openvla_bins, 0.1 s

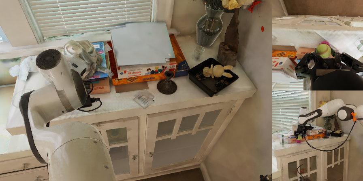R -250 23 877, -5 31 95, -98 18 -10, 63. Camera 757, 0 -63 -78

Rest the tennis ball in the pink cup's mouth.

128 128 128 128 128 128 67
